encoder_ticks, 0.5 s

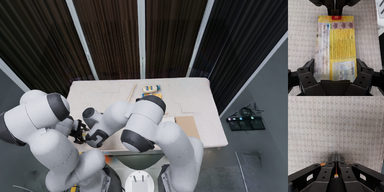R joints 64 27 -4 -125 2 151 104, 281 225 23, 0 -3 -100, -100 0 0, 1. L joints 25 9 3 -159 -47 143 118, 281 333 16, 0 -50 -87, -100 1 0, 68. Camera -159 -43 1137, 56 -3 -83, -5 -100 0
2776,2356,2001,623,2070,3767,3228,1,2338,2146,2078,234,1511,3673,3389,68

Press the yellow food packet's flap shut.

2757,2284,2005,562,2076,3770,3202,0,2336,2150,2075,235,1511,3668,3394,85
